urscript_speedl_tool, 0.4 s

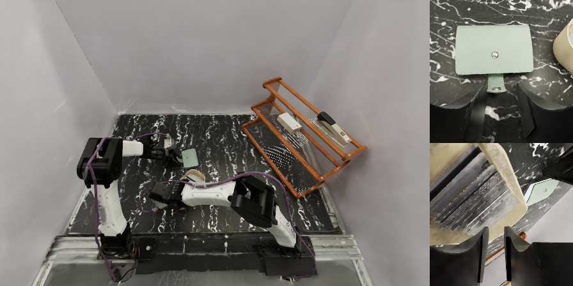R -113 750 348, -11 80 59, -43 -57 70, 21. L -180 792 503, 89 42 16, 21 -7 -98, 38. Camera 812, 1 79 62, 100 -1 0

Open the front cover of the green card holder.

speedl(in_tool([0.000, 0.000, 0.000, 0.00, 0.00, 0.00]), a=5) # right
rq_move(196) # right
speedl(in_tool([0.052, 0.008, -0.041, 0.03, -0.08, -0.56]), a=5) # left
rq_move(150) # left
